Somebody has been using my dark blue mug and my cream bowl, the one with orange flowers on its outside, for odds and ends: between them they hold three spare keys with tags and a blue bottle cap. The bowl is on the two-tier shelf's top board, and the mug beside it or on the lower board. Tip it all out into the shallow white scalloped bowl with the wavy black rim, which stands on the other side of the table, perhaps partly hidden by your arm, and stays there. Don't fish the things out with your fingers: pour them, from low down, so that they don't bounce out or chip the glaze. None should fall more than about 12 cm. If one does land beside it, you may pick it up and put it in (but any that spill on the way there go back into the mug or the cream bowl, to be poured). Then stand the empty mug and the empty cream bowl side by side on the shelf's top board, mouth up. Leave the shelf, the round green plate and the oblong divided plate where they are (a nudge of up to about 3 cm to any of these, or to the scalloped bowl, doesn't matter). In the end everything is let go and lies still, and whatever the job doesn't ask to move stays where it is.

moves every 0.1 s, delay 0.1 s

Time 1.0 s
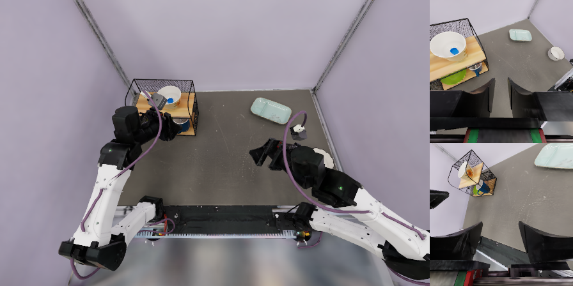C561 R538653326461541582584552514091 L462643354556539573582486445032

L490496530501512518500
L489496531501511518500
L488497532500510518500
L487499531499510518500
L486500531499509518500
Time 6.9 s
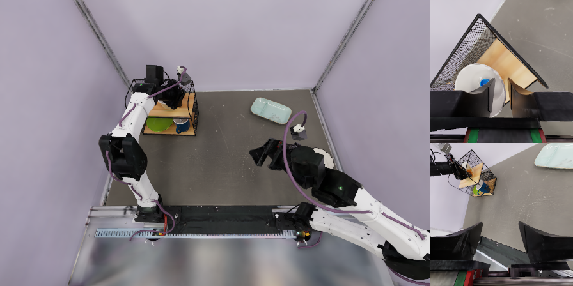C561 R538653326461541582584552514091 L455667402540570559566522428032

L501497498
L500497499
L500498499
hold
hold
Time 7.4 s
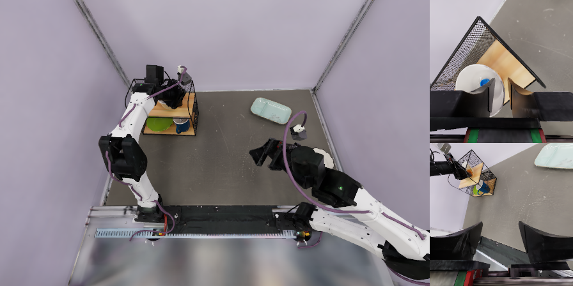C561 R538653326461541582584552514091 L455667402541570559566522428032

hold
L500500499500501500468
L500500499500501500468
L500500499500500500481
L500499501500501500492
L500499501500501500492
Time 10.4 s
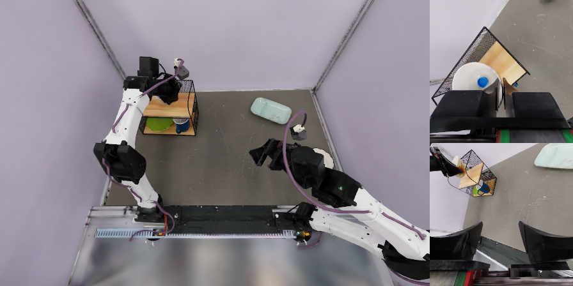C561 R538653326461541582584552514091 L455655397541570559566522428009

hold
L500502500
L500502493
L500502486499502500492
L500502476499504500492
L500499469500505499492
L502499462500507499492
L503500458500508499492
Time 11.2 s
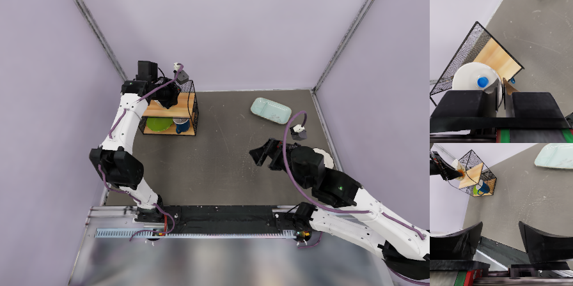C561 R538653326461541582584552514091 L455656391542570558564522426009

L506503458499509499492
L510507457498509500492
R498501506500496498460 L518511459496509500492
R496503513500492496460 L525515459495510500492
R493505523500485493460 L531517462494511500492
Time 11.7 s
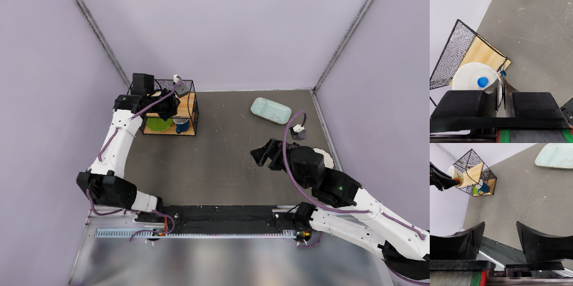C561 R538654327461542582584552514066 L457654374548569555556525421009

R487503529502478492478 L532519465494510500492
R480500532503472491483 L534519470494510500492
R475493532505467492493 L535520473494509500492
R474488532507465493500 L536519478495508501492
R475486533508464494500 L536520480496507501492
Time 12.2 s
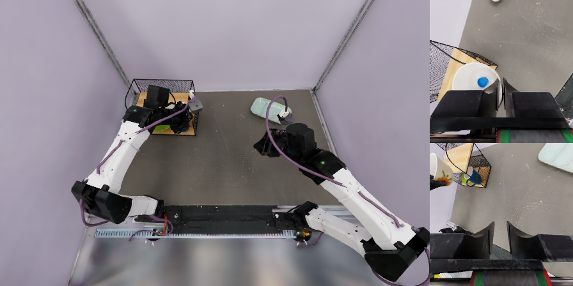C561 R539662339456555571588542521032 L470657362556570545542522412009

R477488533508465493500 L536520483496506501492
R478491533508465493500 L535520485497506501492
R480494531507466492500 L536519488498505501492
R483498529505466491500 L537520490498505501492
R485501527504467490500 L539523492498505501492
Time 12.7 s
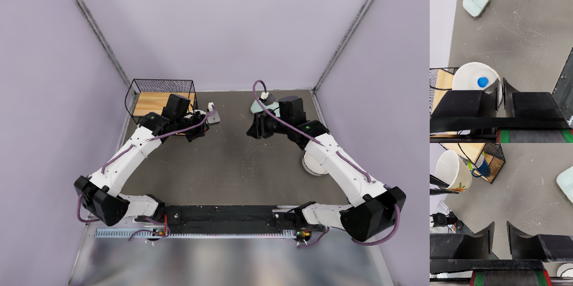C561 R531662356438559552577533555032 L488662352563570533526521406009

R486503525503468490500 L540526495497505501492
R489504518502472491500 L541530497497504502492
R492504512500475493500 L541531498497504502492
R496502501500482496500 L541530498498504502492
R498500495499488498500 L540529498499504502492
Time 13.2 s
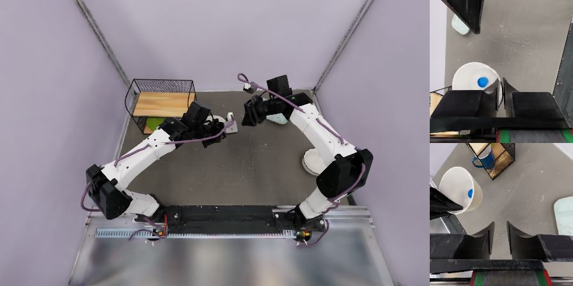C561 R527664369433566535562523575032 L502667347568569526515522403009

R500498490499492500500 L528524501
R499495492500495501500 L525523501499501502492
R498494495500496502500 L522521502499500502492
R497493496500496502500 L523522501499500502492
R497493497500497502500 L519521500498500503492
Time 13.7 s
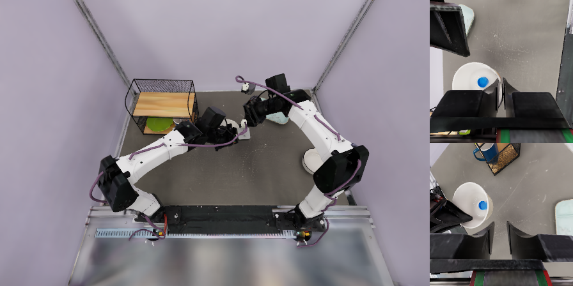C561 R527665368433568528556522580032 L516672344571568520506523403009

R498495498 L515519501498499503492
L512517502499498502492
R500502499 L512515502499498502492
R501502500 L512515502499499502492
R501502500 L510517501498499503492
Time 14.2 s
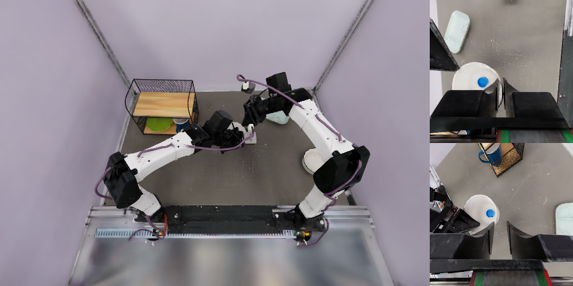C561 R526663367431567527554523581032 L521674342571568518502524403009

R500502500 L509518502498498504492
R500502500 L509517501498498503492
L509515502498498503492
R500502500 L506512503498498502492
R500502500 L504512505498497503492
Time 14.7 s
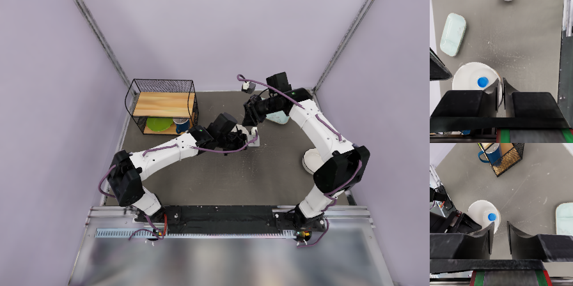C561 R527663367431567527554523581032 L524677341571568516500524403009

R500502500 L503510505498497502492
L503510505498497502492
R500502500 L503509505498497502492
L503510505498497502492
R500502500 L502508504499497502492
L501504504
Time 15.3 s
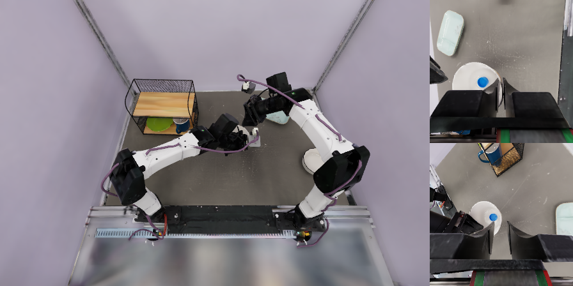C561 R527663367431567527554523581032 L524679341570570516500522402009

L501498503
L501496501
L501497500
hold
hold
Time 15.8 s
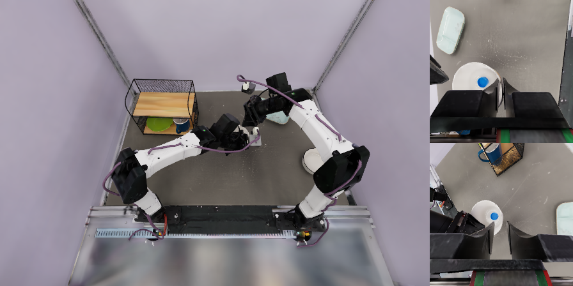C561 R527664367431567526554524581032 L525680342569570517502522403009

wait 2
R494502504503500500500
R488504507504500501500
R483511509506500501500
R478515509507500501500
R481512507506500500500
R486512505505501500500
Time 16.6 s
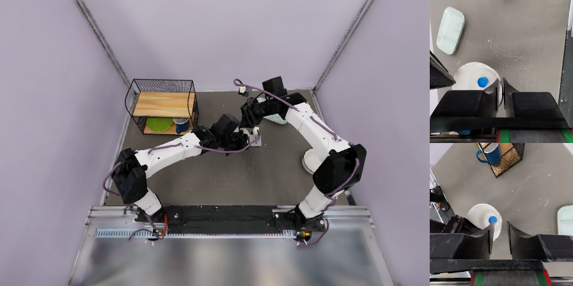C561 R523669368430566528553522582032 L525680342569570517502522403009

R492510505505501501500
R494513502503501501500
R494507501503501501500
R493500502504500501500
R493498502505500501500
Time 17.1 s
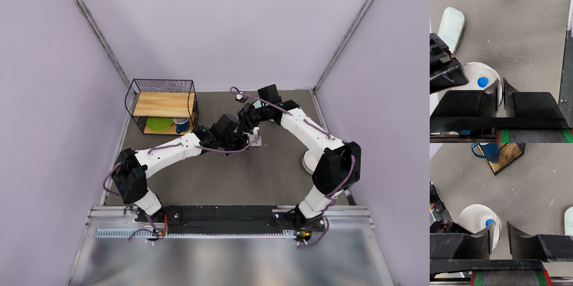C561 R522676369431566529554521581032 L525680342569570517502522403009

R494500500504500501500
R494502499503500500500
R494500499503500501500
R494498499504500501500
R494497499504500501500
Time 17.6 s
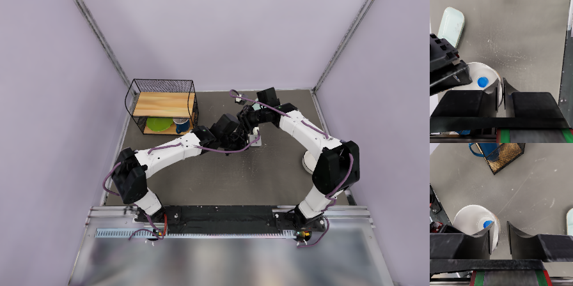C561 R521679369431566529554521581032 L525680342569570517502522403009

R495494499504500501500
R496490500504500500500
R496490500504500500500
R497490500504500500500
R497490500504500500500
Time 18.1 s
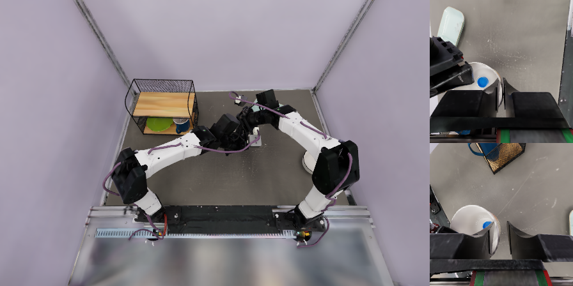C561 R521681368431566529554521581032 L525680342569570517502522403009

R497490500503499500500
R498490500503499501500
R499490500
R499490500
R499493500
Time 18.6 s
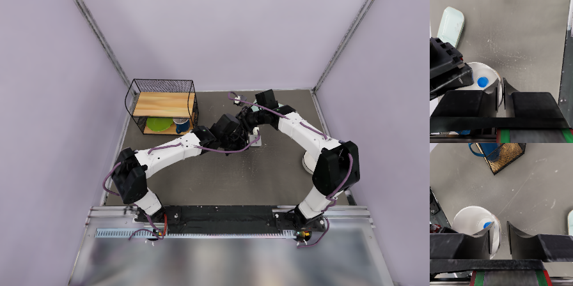C561 R520680368431565530554519582032 L525680342569570517502522403009

R499497501
hold
hold
R499500501500500500469
R499500501500500500469
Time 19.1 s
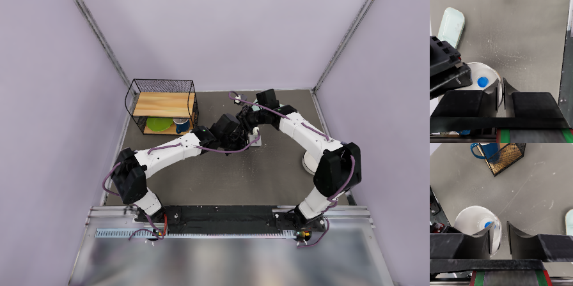C561 R520678368430565531554519582026 L525679342569570517502522403009

R499500501500500500481
R502501502500500500491 L499502500
R502501502500501500491 L499502500
R502501502500501500491 L499502500
R502501502 L499502500
R501501502 L499502500
R501501502 L499502500
L499502500
L499502500
L499502500
L499502500
hold
L500502499
L500502498
L500502499
L500502499
hold
L500502499499500501523
L499502499499500501523
L499502500499500501521
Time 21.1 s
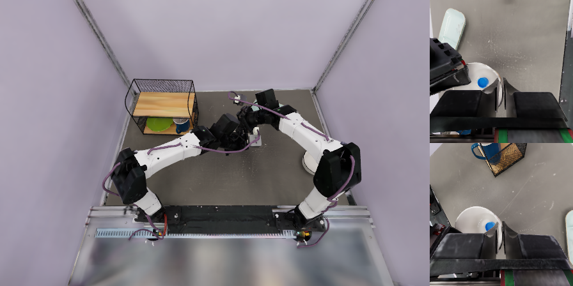C561 R520678368431565531554518582010 L525679342570569518502523403020

L499502500
R499500498
R499500498
R499500498
R499500498 L499494498
R499500498 L498486497
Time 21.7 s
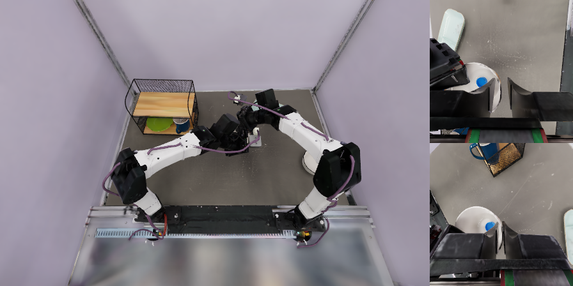C561 R520678369431565532555517582010 L525679342570570517501523403031

R499500498 L497474495
R499500498 L495464493
R499500498 L486460490
R499500498 L478459488
R506500497499499499491 L475466488
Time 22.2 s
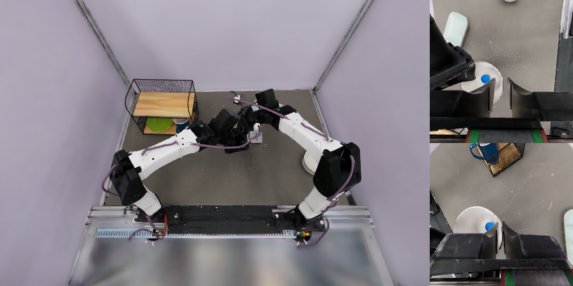C561 R520678369431565532555517582010 L523671341569570517501522403031

R514500496499500498491 L475473491
R527500494500500495491 L483485494
R538500491500501493491 L488493498
R545499487500500491491 L494496500
R548497483501500490491 L497496501
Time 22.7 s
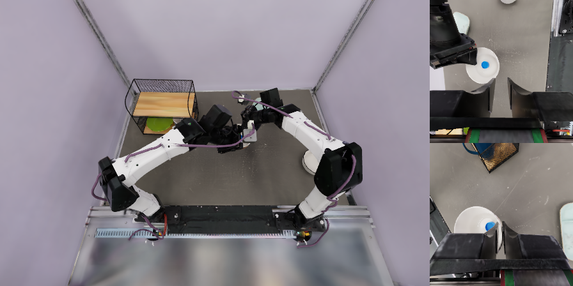C561 R527680370434567533557517581010 L517664337569571516501521402031

R549495481502500490491 L498494502
R549496480502500489491 L498494502
R550498480501500489491 L498494502
R551499480501500488491 L499494502
R552501480500500487491 L500495501
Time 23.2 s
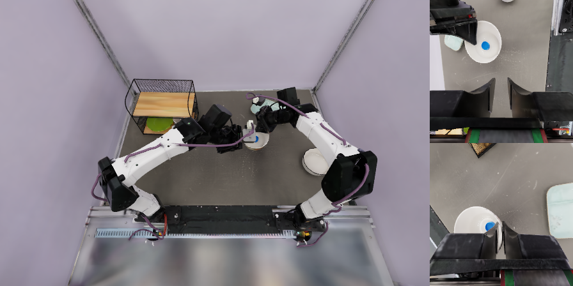C561 R544678368440572536560510580010 L516663337569571516501521402031

R552502479500500487491 L500497500
R551502479500500486491
R551503478500500486491
R551503478499500486491
R551503477499500486491
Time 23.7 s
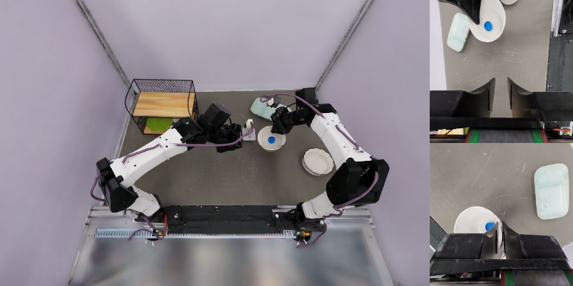C561 R562678366449577539563502578010 L516662338569570517501522403031

R551503477499500486491
R550502477499500486491
R549502477498500486491
R548502476498500487491
R548502476498500487491
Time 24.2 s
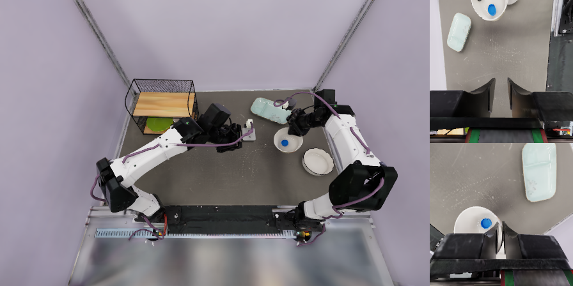C561 R580679363459581542565493576010 L516662338569570517501522403031

R548501477498499487491
R547500477498499486491
R547500477498499486491
R547499478498499486491
R546498479498499486491
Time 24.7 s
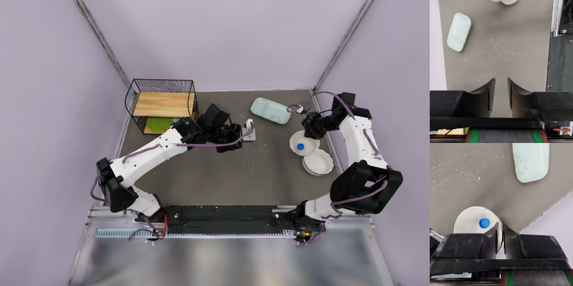C561 R598680360470585544566486573010 L516662338569570517501522403031

R532497482497498489491
R528497484497498490491
R526497485497498491491
R527499485497499491491
R523500485496500492491
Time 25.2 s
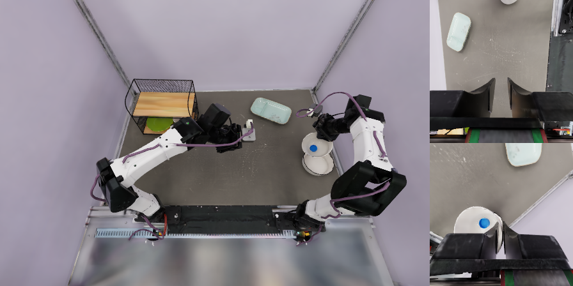C561 R610679357478586546565478573010 L516662338569570517501522402031

R519501486495499493491
R516501488495499493491
R515501488495499494491
R515503487495500494491
R514503487495500495491
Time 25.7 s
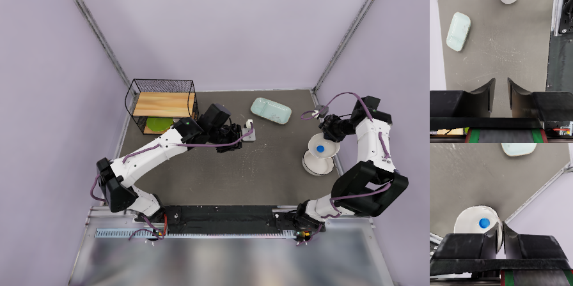C561 R617678356482586547564474572010 L516662337569570517501522402031

R514503488495500495491
R514503488495500495491
R512503489495500495491
R508503490495500496491
R506502491495499496491
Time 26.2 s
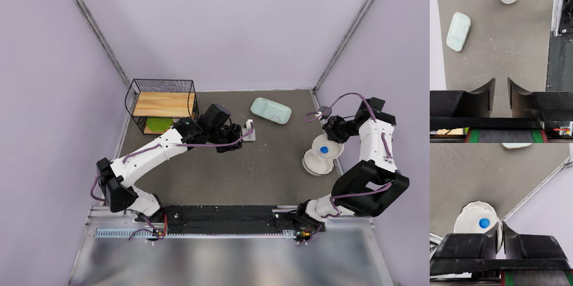C561 R620679355484587547564473572010 L516662337569570517501522402031

R505502491495499497491
R505502491495500497491
R504502491495500497491
R503502491495500497491
R501502492496500498491
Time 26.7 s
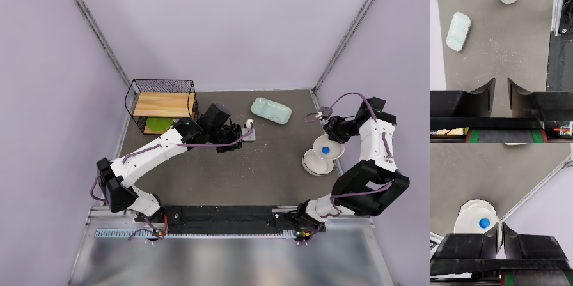C561 R621679354486588546563473572010 L516662337569570517501522402031

R500501495
R500501498
hold
hold
hold
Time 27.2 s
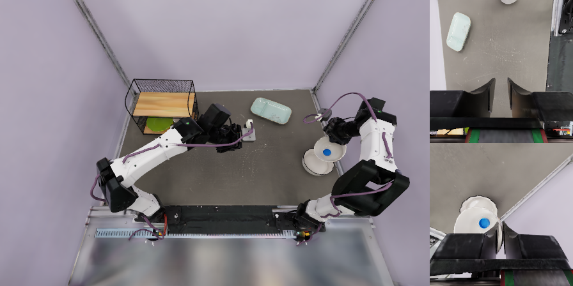C561 R622679353487590543563474573010 L516662338569570517501522402031

hold
R505499502502501495491
R511499503503501489491
R516499504504501481491
R519498504505501475491
R517495504506500472491
R518490505508500470491
R518489506509501470491
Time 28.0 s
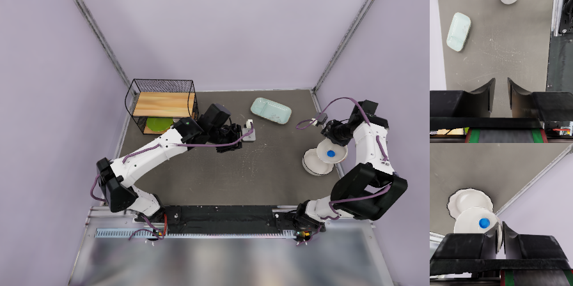C561 R626682352502591542558465573010 L516662338569570517501522402031

R518489505509501470491
R514489506509502470491
R512487505510502469491
R508485505510502469491
R506483504511503468491
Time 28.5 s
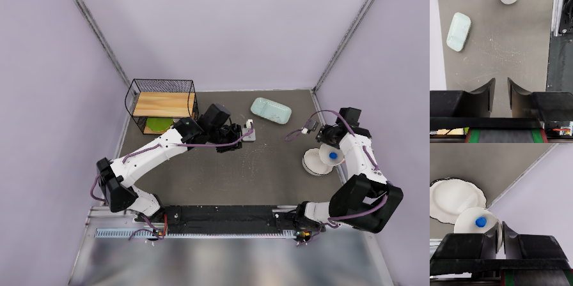C561 R628683352530584545542446573010 L516662338569570517501522402031

R504481505511503468491
R503480504512504468491
R502480503512504469491
R502479502512505469491
R501478500512505471492
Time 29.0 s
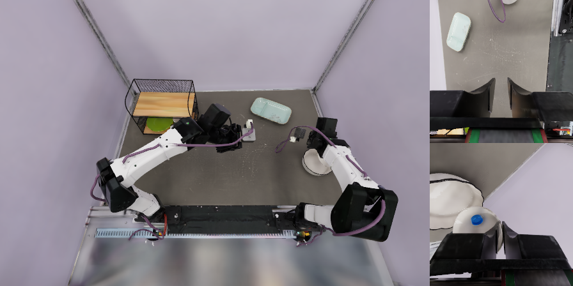C561 R625684352549572549523435572010 L516662338569570517501522402031

R499478500512505473492
R498478498512505474492
R497478497512505474492
R495479496512506475492
R494480495512506475492
